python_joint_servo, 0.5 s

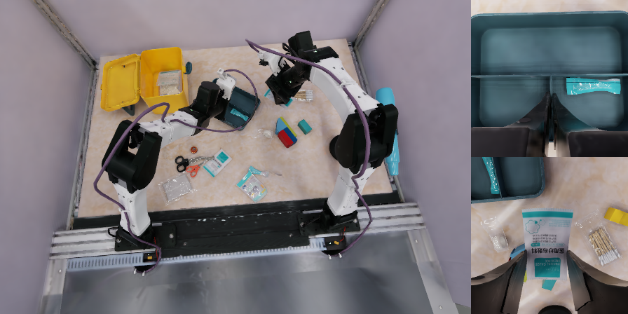R joints 11 114 99 -52 -17 -34, 438 -191 120, 32 37 -87, 75 -66 -1, 55. L joints -33 121 76 8 2 3, 458 12 36, 65 -46 -60, -59 -81 -2, 2. Camera -36 -3 840, 34 -1 -94, -8 -100 -2
right.servo_j([0.190, 1.985, 1.734, -0.900, -0.296, -0.594])
right.gripper.move(0.055)
left.servo_j([-0.569, 2.110, 1.324, 0.140, 0.041, 0.057])
left.gripper.move(0.002)

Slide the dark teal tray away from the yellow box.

right.gripper.move(0.014)
left.servo_j([-0.576, 2.111, 1.312, 0.157, 0.069, 0.069])
left.gripper.move(0.000)
